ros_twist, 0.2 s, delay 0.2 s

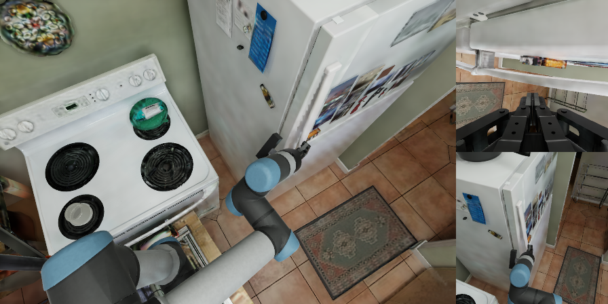R 569 29 340, 76 -10 -64, 64 -8 77, 1. Camera 158 -15 1074, 31 28 -91, 68 -74 0

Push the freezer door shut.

twist: {linear: {x: -0.110, y: -0.071, z: 0.001}, angular: {x: 0.01, y: 0.01, z: 0.01}}
gripper: {position: 0.042}
